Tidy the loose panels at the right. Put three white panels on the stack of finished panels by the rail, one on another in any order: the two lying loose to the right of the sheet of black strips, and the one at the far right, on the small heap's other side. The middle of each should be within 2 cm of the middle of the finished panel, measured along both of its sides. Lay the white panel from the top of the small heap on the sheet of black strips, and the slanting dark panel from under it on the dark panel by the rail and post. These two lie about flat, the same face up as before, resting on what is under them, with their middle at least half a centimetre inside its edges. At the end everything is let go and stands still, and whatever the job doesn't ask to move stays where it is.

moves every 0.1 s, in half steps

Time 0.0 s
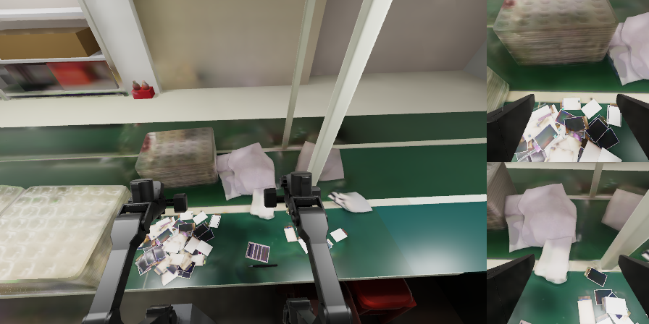C545 R537643361498561579600498504087 L424647356493565576600502507087

R516512508496508502500
R558548526488526507500
R617596543476552514500
R670638540467576520500
R705668515462590524500
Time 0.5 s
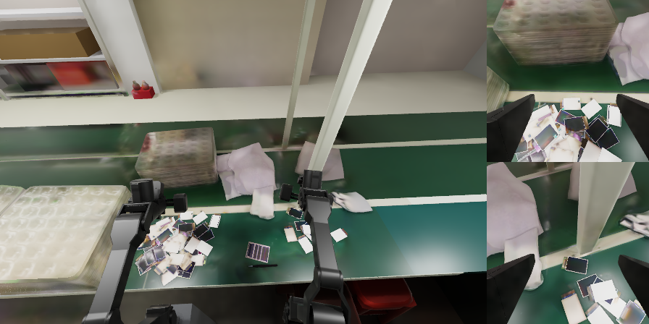C545 R563665369519576562593506464087 L424647356493565576600502507087

R721684474462598524500
R707684436466596523500
R676666413472586520500
R630632412478570515500
R576580438487544510500
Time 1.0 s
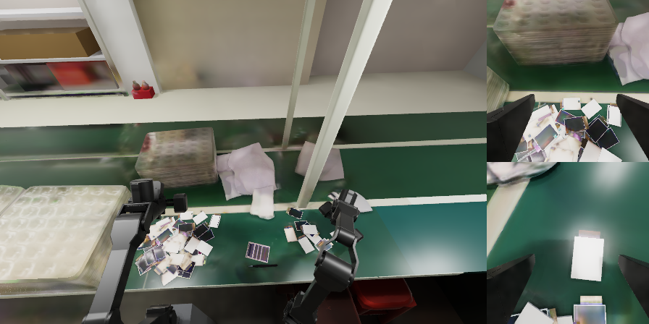C545 R606705352536592518545500411087 L424647356493565576600502507087

R528532473495518504500
R505504496
hold
hold
hold
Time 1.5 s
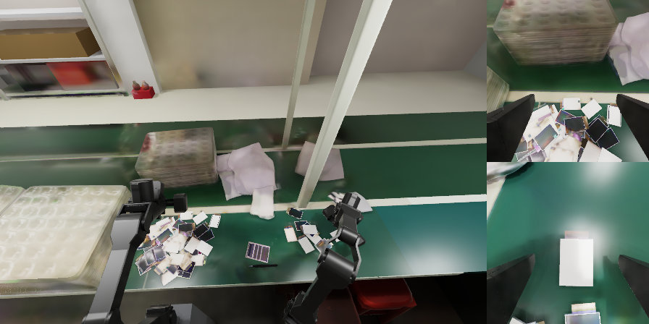C545 R607707350535592516541500409087 L424647356493565576600502507087

hold
R497504497499500498472
R493510494499500498472
R491516495500500500486
R493522494500500500508
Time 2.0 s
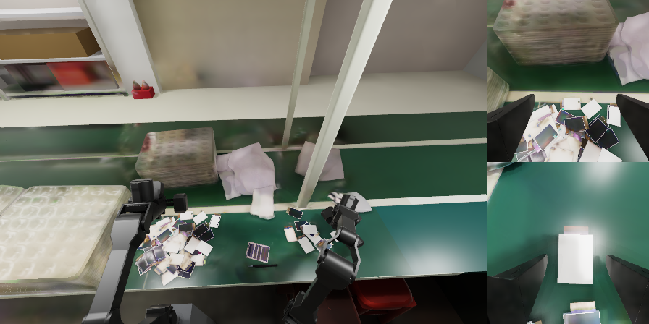C545 R606709349536592515541499409059 L424647356493565576600502507087

R496524495
R497524497
R497520497
R497516499
R497516499
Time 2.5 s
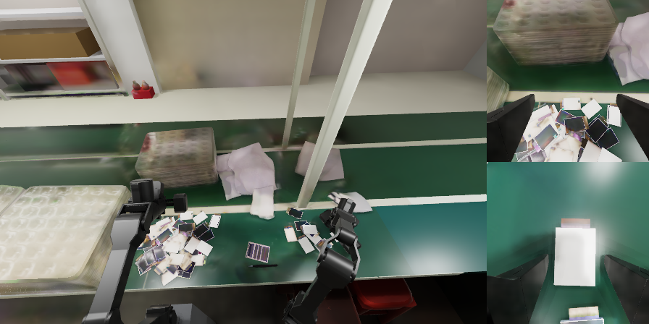C545 R605714349536592516541499409058 L424647356493565576600502507087

R500512500
R500510500
R500504500
hold
R500504500500500500476
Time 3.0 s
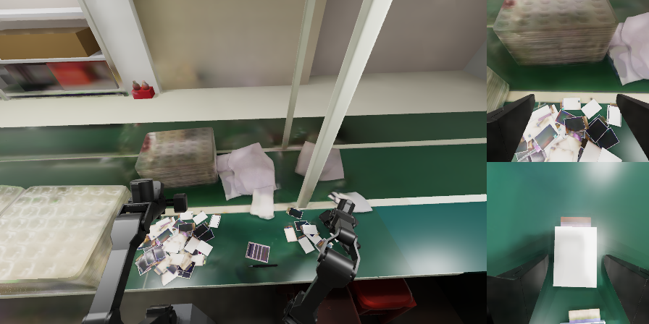C545 R605715349536592516541500409052 L424647356493565576600502507087

R500504500500500500476
R498502496498500501488
R504496494499502498495
R501500493500502500495
R500502496500502500495
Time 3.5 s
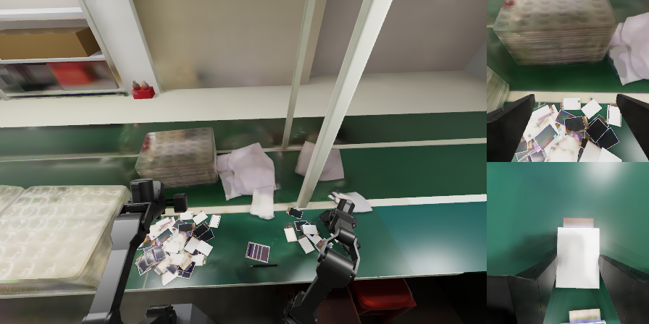C545 R605715349537592516541500409039 L424647356493565576600502507087

R499490498498500501505
R499478498
R500474500
R500472500
R501470502
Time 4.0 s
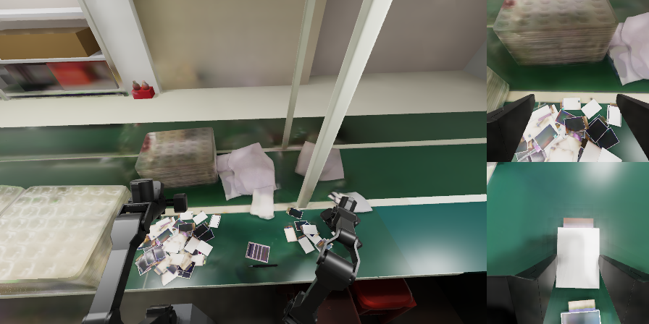C545 R605710348536592515541499409039 L424647356493565576600502507087

R500474500
R500486500
R500496500
hold
hold
R484498509500496500500
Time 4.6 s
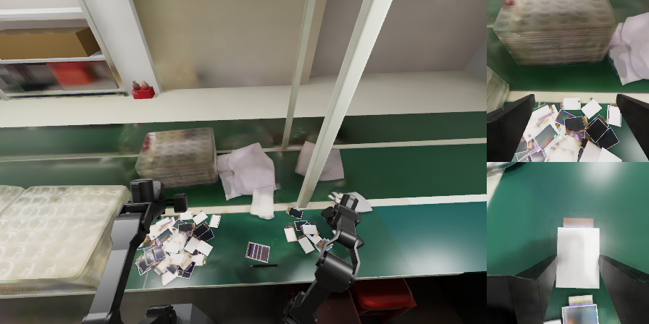C545 R605707349536592516541499409039 L424647356493565576600502507087

R441494531500488500500
R392490553500478500500
R355490557501470502500
R349488547501468502500
R366490531501472502500
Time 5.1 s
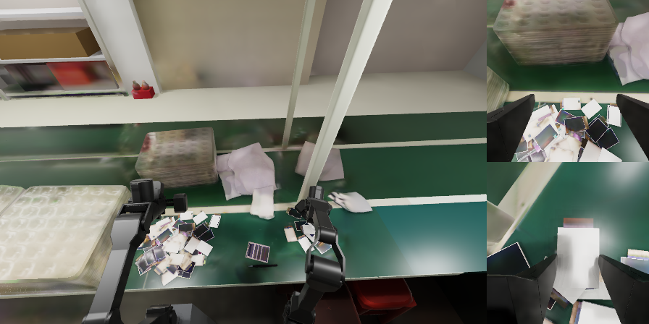C545 R576705360531592523560500420039 L424647356493565576600502507087

R414494516500482500500
R465498504500494500500
R495498498
R500500500
hold
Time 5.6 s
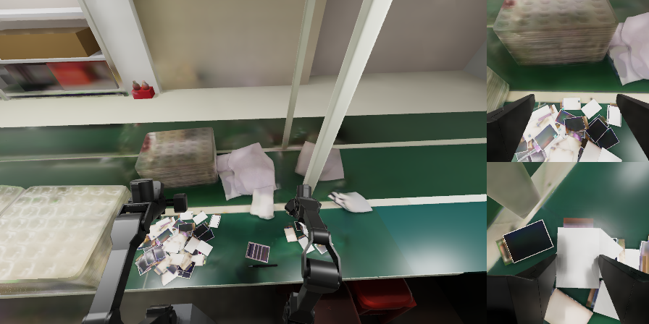C545 R568704361530592525564500423039 L424647356493565576600502507087

hold
R493498505500498500500
R470500517500492500500
R438500534500486500500
R405500548498478501500
R375498554500474500500
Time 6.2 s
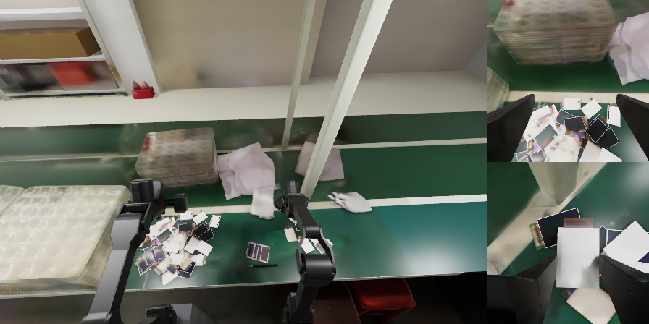C545 R557704367528592527571499429039 L424647356493565576600502507087

R348500552500468500500
R325502542500466500500
R306502528501464502500
R296504508501462502500
R296508487500462500500
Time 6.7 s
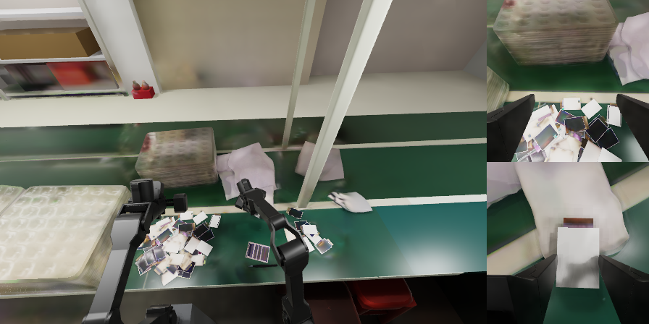C545 R507705374517592535590500457039 L424647356493565576600502507087

R301508469500464500500
R318510452500468500500
R341510444500472500500
R369508444500476500500
R405508453500482500500
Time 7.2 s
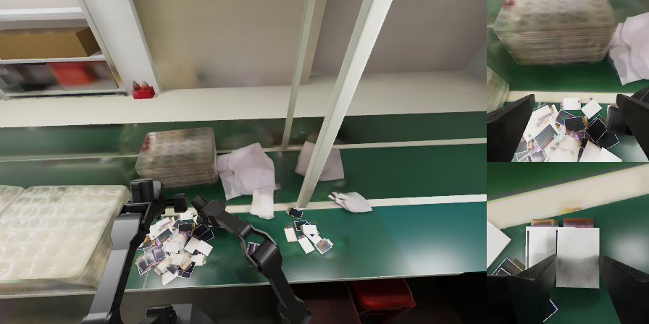C545 R469707363509592538598499480039 L424647356493565576600502507087

R445506471500488500500
R480502489
hold
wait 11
R494500511503500501500
R487502521
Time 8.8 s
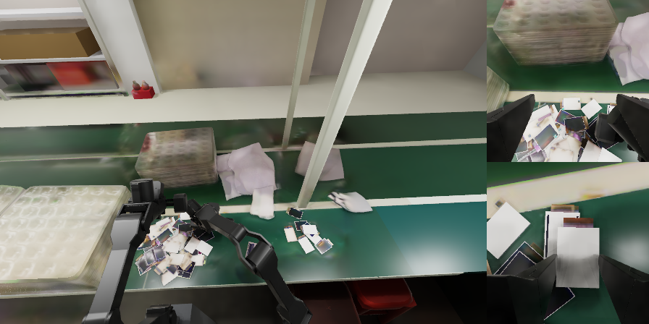C545 R462708360507592539599499484039 L424647356493565576600502507087

R488504522503500503500
R489504522
R488508524503500503500
R492506516
R494508511
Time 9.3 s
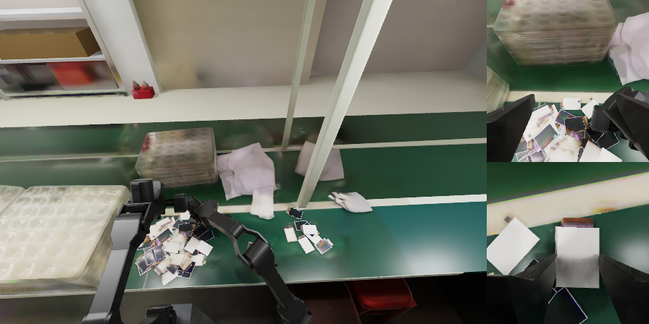C545 R460710365505591541599502484039 L424647356493565576600502507087

R495512513
R495516509
R497514503
R500510500
R500508500
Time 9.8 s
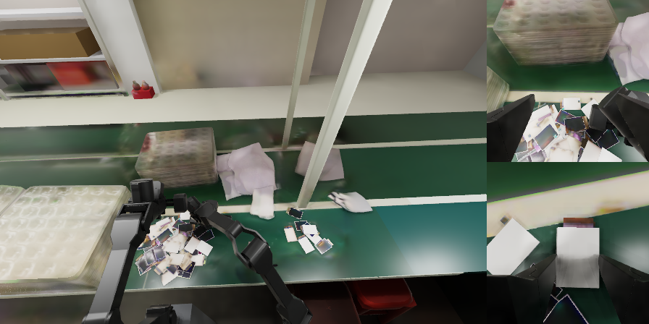C545 R459713366505591541599502484039 L424647356493565576600502507087

R498506501501500502520
R498502501501500502520
R500502500500498500512
hold
hold
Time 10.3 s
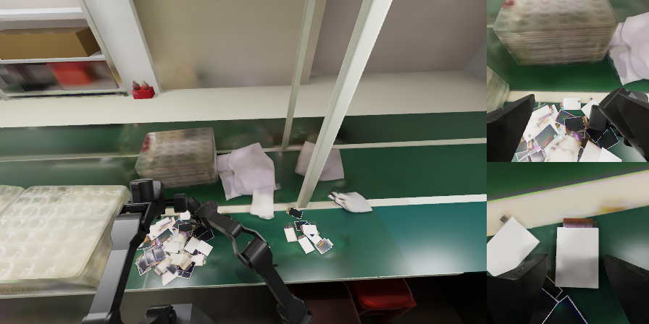C545 R459713366505591542599502485057 L424647356493565576600502507087

hold
hold
R500488500
R498476501
R500480500
R508486493
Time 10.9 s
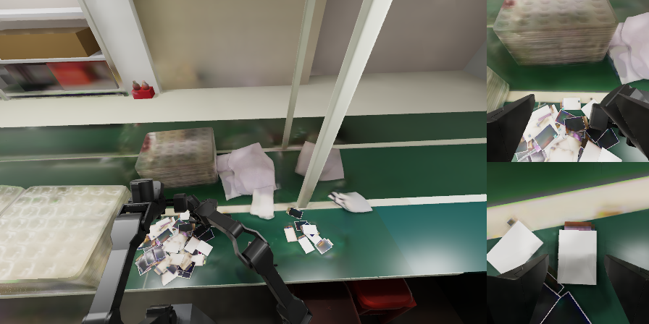C545 R459710366504591542599502485057 L424647356493565576600502507087

R513488484
R516484481
R514484481
R511492489
R503498497
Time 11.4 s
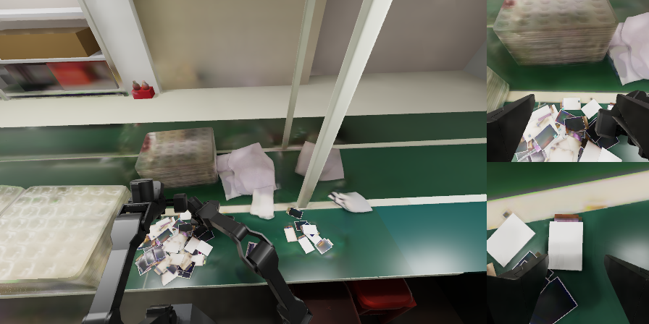C545 R462707362504591541599502486057 L424647356493565576600502507087

hold
hold
R508500503
R526500511497500499500
R553500519494496496500
R580500526491494495500
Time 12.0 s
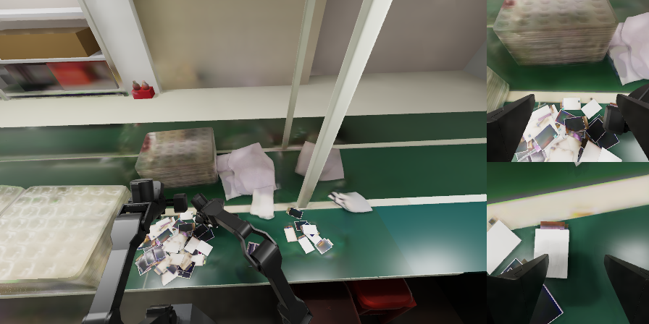C545 R469707365505592539599500486057 L424647356493565576600502507087

R604502527491492495500
R623502525491492495500
R637502517490490496500
R646504507490488497500
R649506495491486499500
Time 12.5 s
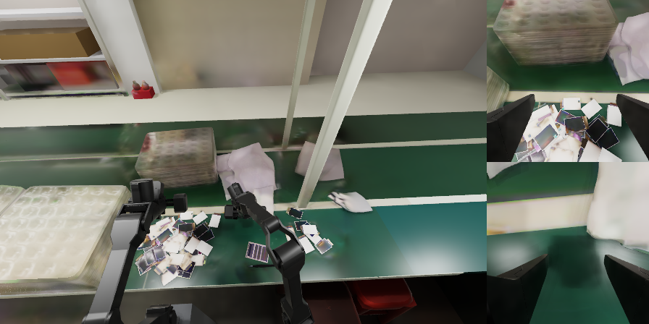C545 R502707370504595531600497495057 L424647356493565576600502507087

R648508482493486499500
R641508470494486500500
R630512458496486500500
R617510452498486501500
R602512447501486502500
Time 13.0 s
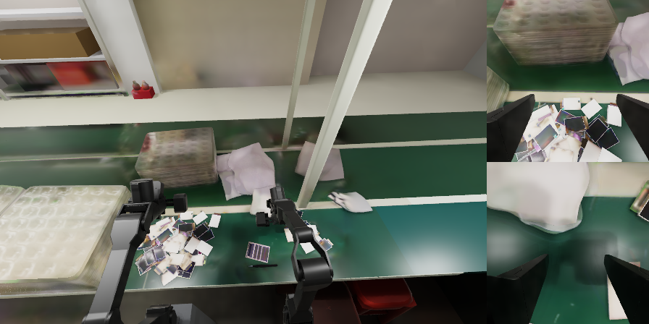C545 R535709361499596528600499506057 L424647356493565576600502507087

R587510449501488502500
R569510452503490501500
R552508459503492501500
R536508468503494501500
R520504481
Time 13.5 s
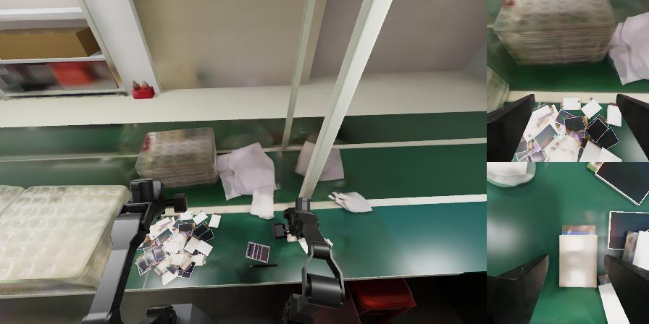C545 R549711350495595529599501513057 L424647356493565576600502507087

R508500493
hold
hold
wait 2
R501506497
R502512495
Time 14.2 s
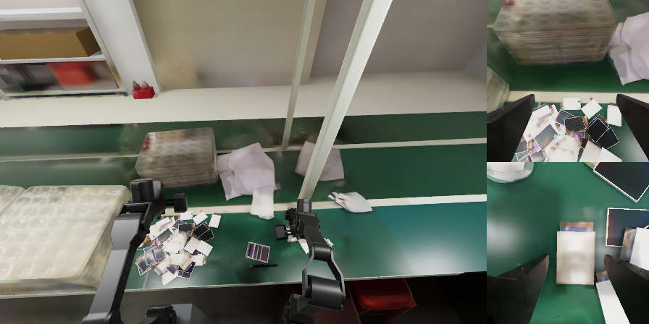C545 R550711350495595530599501514057 L424647356493565576600502507087

R501516493
R502518495499500498500
R501518497
R499518498
R500514500
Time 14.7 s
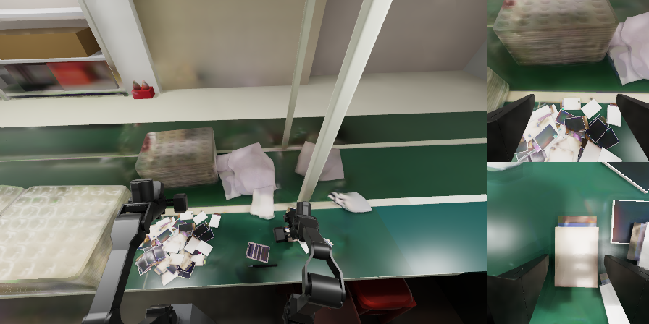C545 R550715349495595530599501514057 L424647356493565576600502507087

R500510500
R499506498
R499506498
R499504498498500501476
R501504497498500501476
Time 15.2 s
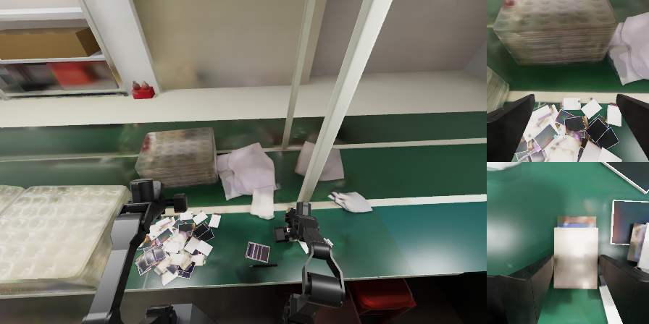C545 R550715349495595530599501514043 L424647356493565576600502507087

R504500498500500500487
R505500496499500498495
R503502497499500498495
R501502497499500498495
R499490498498500501505
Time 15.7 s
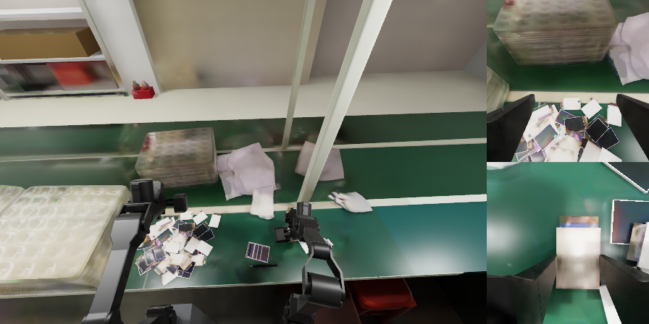C545 R550715349495595530599500514039 L424647356493565576600502507087

R499478498
R499474498
R500474500
R500474500
R500474500
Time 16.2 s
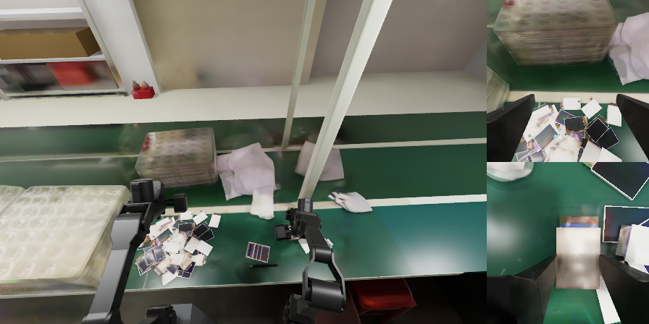C545 R550709349496596529599500514039 L424647356493565576600502507087

R500486500
hold
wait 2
R496500502
R487498510498502501500
R470496523498504501500
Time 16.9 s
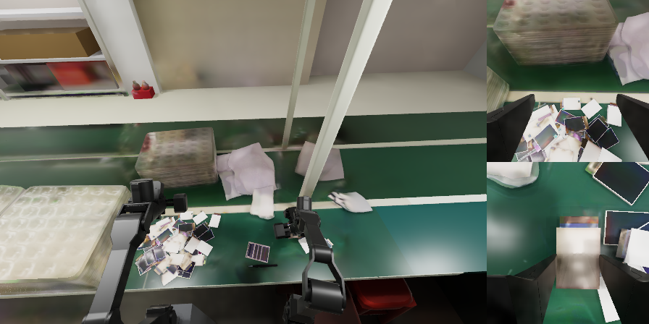C545 R549707350495596529599501514039 L424647356493565576600502507087

R454492534496508502500
R437492541494510502500
R421490545494512500500
R404492546496512500500
R388492544496512500500
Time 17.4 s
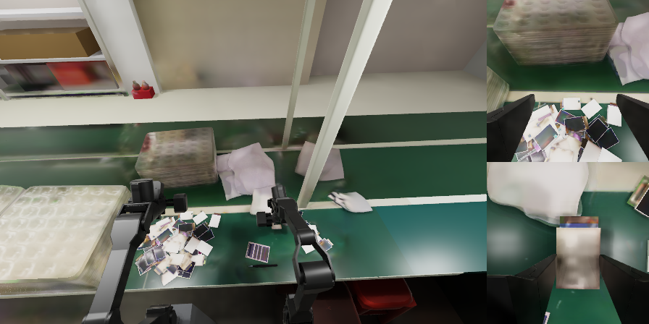C545 R529706361498597525600501504039 L424647356493565576600502507087

R377494538496514500500
R367496529497516499500
R357498515502514499500
R355500505502514499500
R357502494504514498500
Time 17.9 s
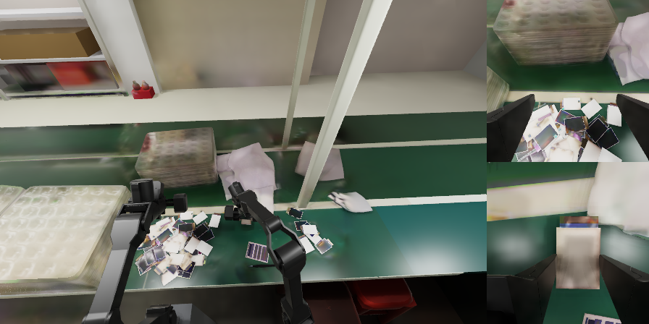C545 R495706365503597524600499493039 L424647356493565576600502507087

R365502482504512500500
R377504475504510500500
R393504471504510500500
R412504471507508501500
R436502475505506502500
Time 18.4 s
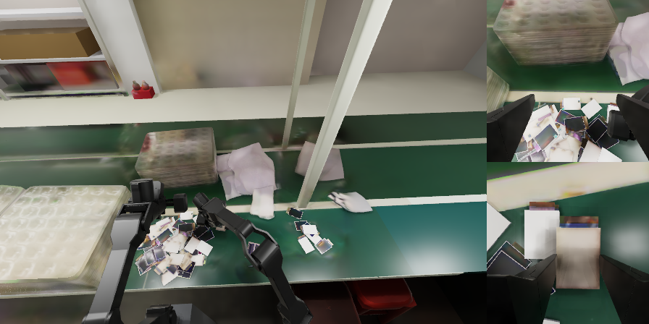C545 R468707358505596528599499484039 L424647356493565576600502507087

R463502485
R485502495
hold
hold
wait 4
R494500511
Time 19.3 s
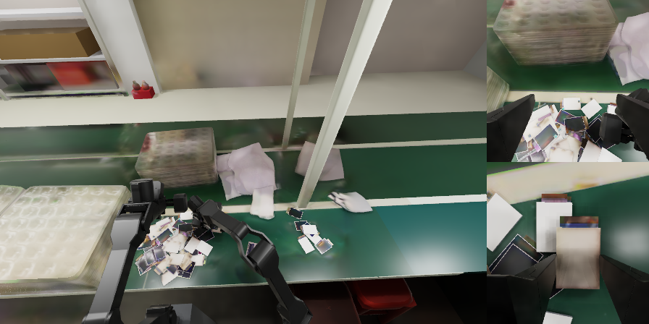C545 R464707357506596529599499484039 L424647356493565576600502507087

R489500520
R488500522
R487502521
R486504523
R491502519
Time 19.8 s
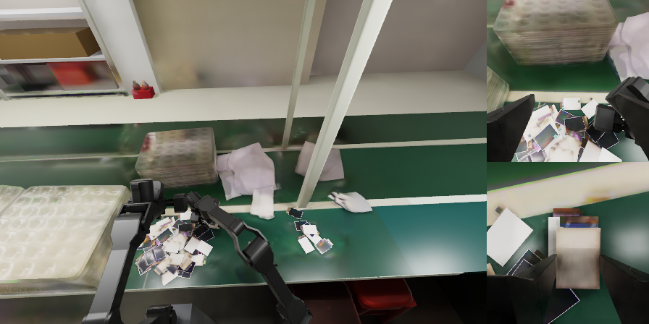C545 R461708363506596529599499483039 L424647356493565576600502507087

R490504517
R488508518
R488510518
R493512514
R494512507
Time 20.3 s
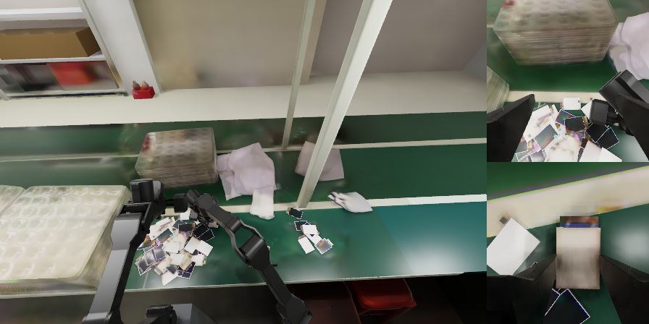C545 R459711367506596529599499483040 L424647356493565576600502507087

R498514501
R500512500
R500508500
R500502500500500500520
R500500500500500500520
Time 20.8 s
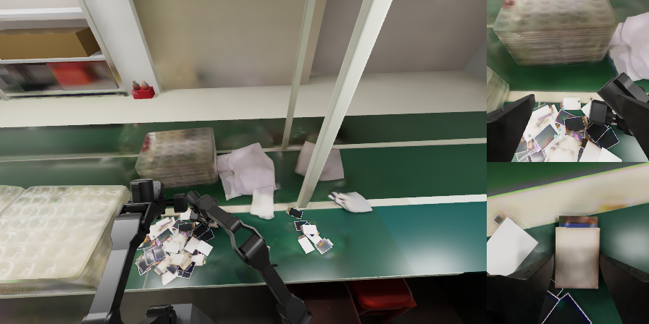C545 R459713367506596529599499483055 L424647356493565576600502507087

R500500500500500500512
hold
hold
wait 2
R500488500
R500478500
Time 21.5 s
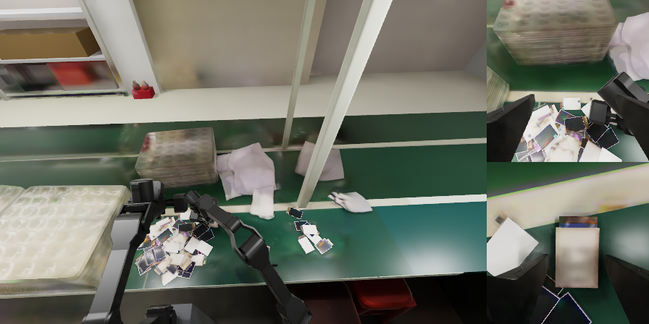C545 R459712367506596528599499483058 L424647356493565576600502507087

R501480497
R506488493
R507494491
R505494491
R506494493
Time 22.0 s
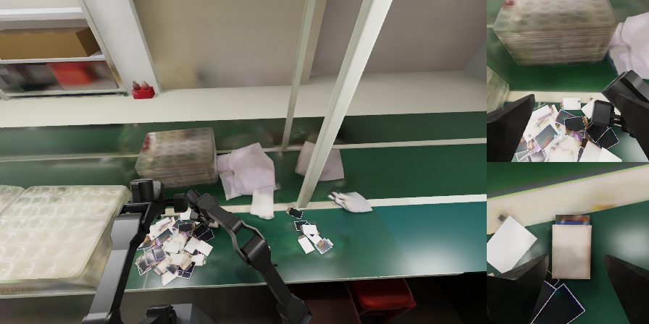C545 R460709365506596528599499483058 L424647356493565576600502507087

R506494493
R506496493
R504496494
R504494494
R503494492
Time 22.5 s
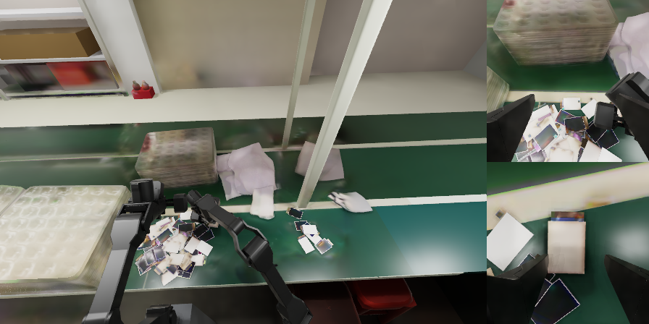C545 R462708364506596528599499483058 L424647356493565576600502507087

R506494493
R505494491
R504494494
R504496494
R503498497
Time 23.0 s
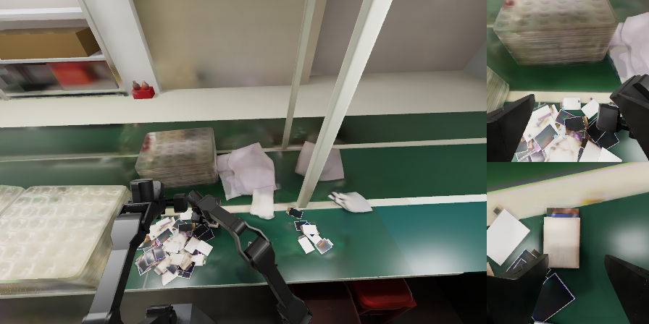C545 R463707362506596528599499483058 L424647356493565576600502507087

hold
hold
hold
R510498503498502501500
R539498512494510502500
R583500522491522504500
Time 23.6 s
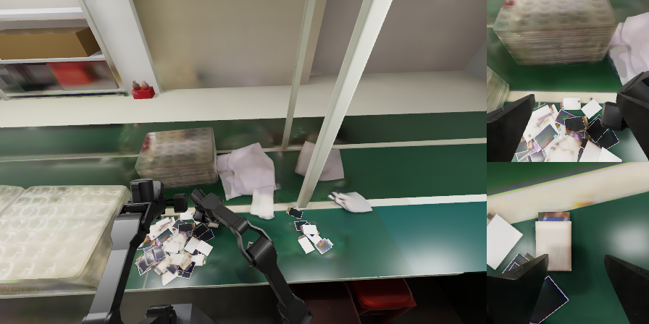C545 R468707364506596526598499479058 L424647356493565576600502507087

R621502526484532504500
R652500522481540508500
R672500507479548511500
R684500489477554514500
R684500470477556518500
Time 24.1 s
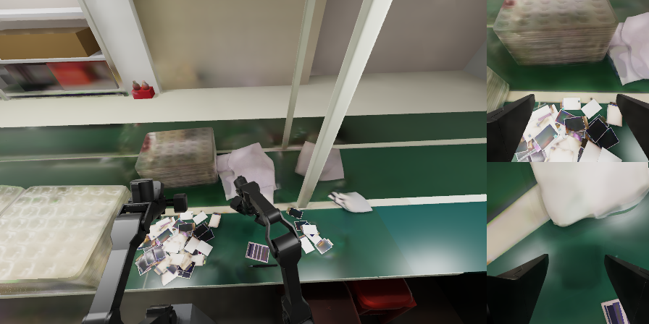C545 R509706366505600507582500442058 L424647356493565576600502507087

R676500449478558520500
R658500433481558521500
R634498426484556524500
R613498421488554522500
R588498425489548522500
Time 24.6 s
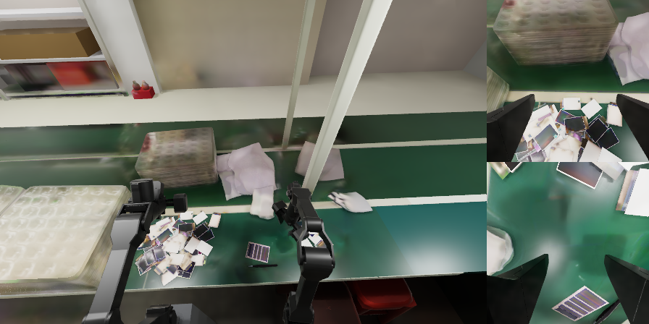C545 R545705350486599494544501410058 L424647356493565576600502507087

R562498436492540518500
R540498451495530513500
R522500469497518508500
R508500488500508504500
hold
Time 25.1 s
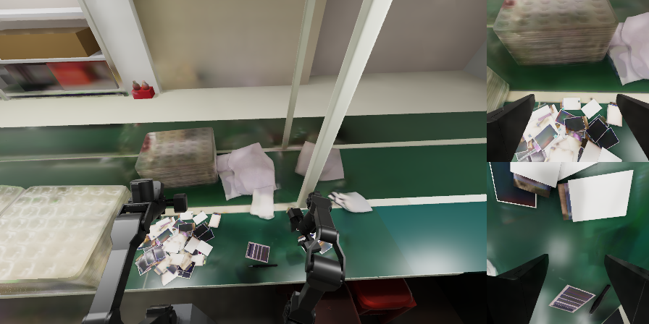C545 R552705341476597495526501403058 L424647356493565576600502507087

hold
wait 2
R507500508500504500500
R528500527498512505500
R557504550498524512500
R581510560497532514500
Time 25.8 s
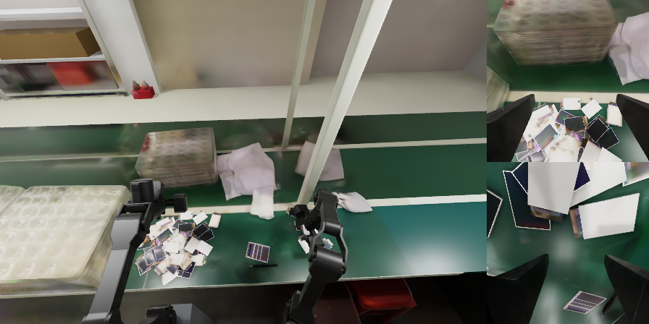C545 R560705348471596497515501401058 L424647356493565576600502507087

R588516557496536517500
R582516546499532513500
R554514527499520509500
R522506511500508504500
R503502503
